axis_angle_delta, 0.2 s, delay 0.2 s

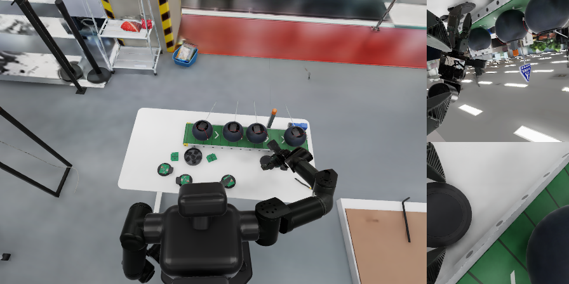R 475 -388 -2, 34 30 -89, 67 -75 0, 89. L 298 -142 196, 63 -76 16, -26 -1 97, 61. Camera -147 -27 1395, 48 -2 -88, -2 -100 1

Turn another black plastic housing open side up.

right position: -0.4 0.3 1.1; rotation: 0.97 0.22 -0.04 1.3; gripper: 7.9
left position: 0.3 -0.3 0.1; rotation: 0.08 -0.66 -0.75 0.2; gripper: 6.0
